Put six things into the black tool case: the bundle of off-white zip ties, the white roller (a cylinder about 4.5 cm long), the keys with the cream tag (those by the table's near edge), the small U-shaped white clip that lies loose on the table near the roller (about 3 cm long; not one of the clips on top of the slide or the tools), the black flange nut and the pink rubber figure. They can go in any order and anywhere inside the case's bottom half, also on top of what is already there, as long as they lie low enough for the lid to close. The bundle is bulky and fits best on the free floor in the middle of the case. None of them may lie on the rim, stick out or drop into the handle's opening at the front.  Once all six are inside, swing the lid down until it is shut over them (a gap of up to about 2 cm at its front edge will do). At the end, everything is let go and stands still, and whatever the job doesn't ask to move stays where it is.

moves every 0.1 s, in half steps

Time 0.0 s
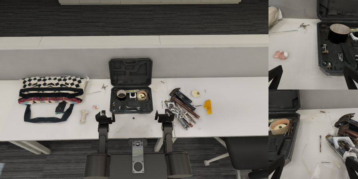C557 R563805397497536593600504502099e577816281 L449805394497536593600498504099e441816277

R500500496496496495500 L491496499493500500500
R500494493493490493500 L482490498487502502500
R502488485489480487493 L464470501480502502494
R505480480487474483493 L448458501474502505494
R510478473482468475488 L431446505469504505490
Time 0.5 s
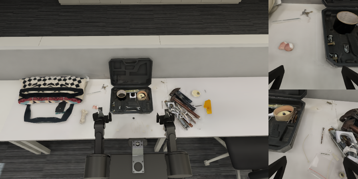C557 R563807392487550586599497516091e586813281 L443804392500558582600497502092e433813284

R507478469479464473493 L423450502462504505494
R508474472482462472489 L408456505460502508490
R505476473482460472493 L411468507456504506494
R503486469477460472488 L405488505452502506490e305362550
R506490471477462472493 L404498504452502506493e269302537
